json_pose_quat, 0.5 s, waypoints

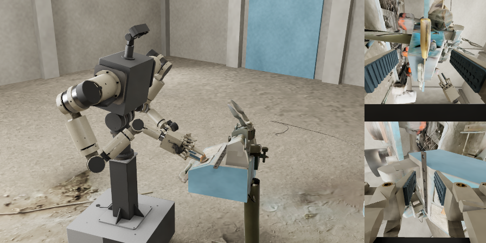R 516 -273 911, 86 24 -45, -47 2 -88, 28. L 364 129 760, 87 -49 2, 0 5 100, 74. Camera 983 -1730 1634, -33 88 -34, 94 35 0
{"right": {"position": [0.516, -0.273, 0.911], "rotation": [0.439, -0.640, 0.563, -0.283], "gripper": 0.028}, "left": {"position": [0.364, 0.129, 0.760], "rotation": [0.625, 0.595, 0.366, 0.347], "gripper": 0.074}}

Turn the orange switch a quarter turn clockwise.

{"right": {"position": [0.483, -0.209, 0.904], "rotation": [0.265, -0.664, 0.691, -0.104], "gripper": 0.029}, "left": {"gripper": 0.076}}
